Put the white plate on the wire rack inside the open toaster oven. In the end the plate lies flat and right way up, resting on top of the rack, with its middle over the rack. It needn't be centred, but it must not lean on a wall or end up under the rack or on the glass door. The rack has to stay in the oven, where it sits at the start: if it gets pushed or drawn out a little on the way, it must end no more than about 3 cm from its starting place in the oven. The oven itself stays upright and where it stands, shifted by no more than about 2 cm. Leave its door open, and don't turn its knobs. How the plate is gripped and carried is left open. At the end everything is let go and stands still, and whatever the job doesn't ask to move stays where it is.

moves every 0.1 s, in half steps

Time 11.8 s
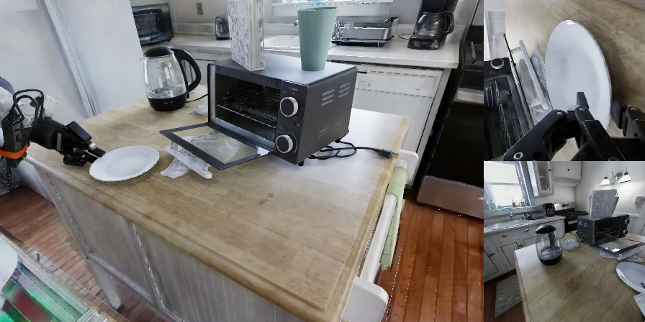C532 R402588403587547483454588511030e323459349

R527504495496494499500
R525504497496494499471
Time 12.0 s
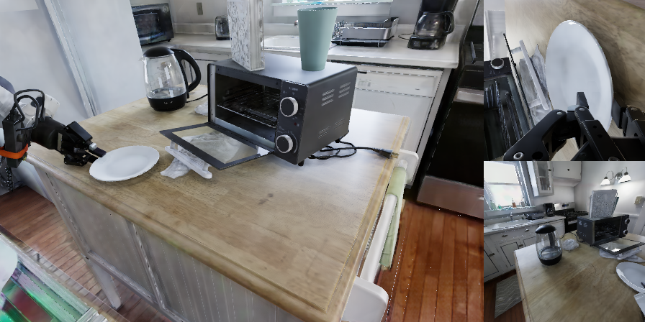C532 R402588403587547483454588511029e323459349

R523504496496494499471
R523504496496496499473
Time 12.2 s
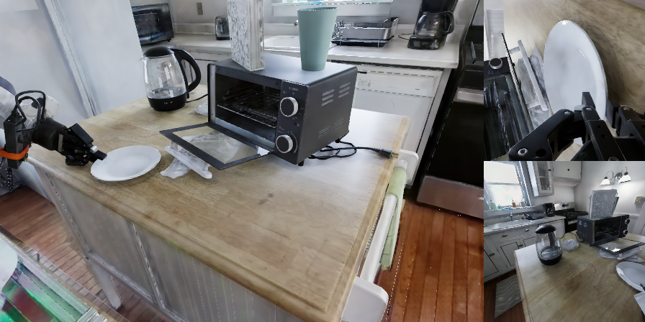C532 R402589403586548484454588511018e323459349

R520498499496496499483
R515496501496496499492
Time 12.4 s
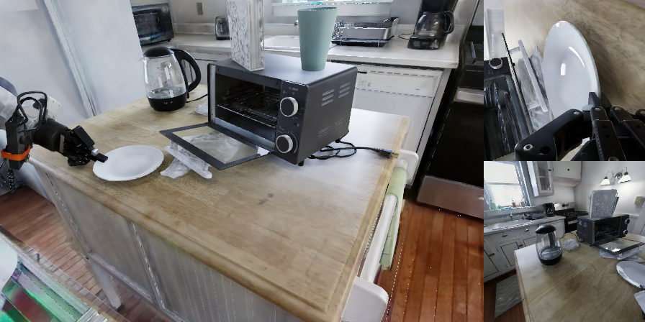C532 R404589403587547484454588510004e323460350

R512496502
R508496501
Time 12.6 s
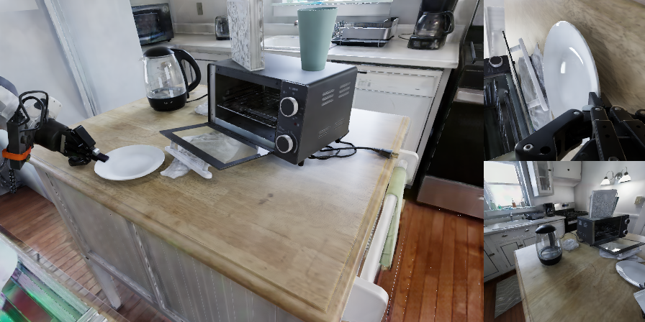C532 R404589403587547484454588509004e323460350

R506496500
R502496501
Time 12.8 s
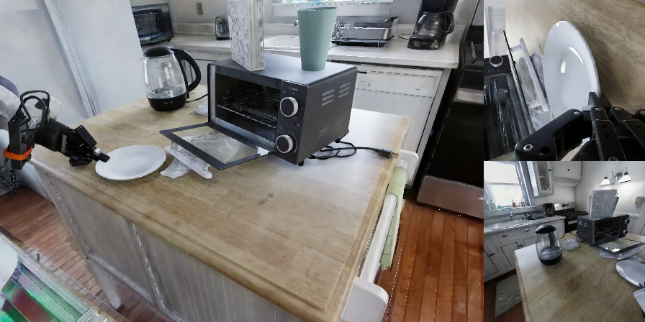C532 R405589403587547484454588509004e323460350

hold
hold
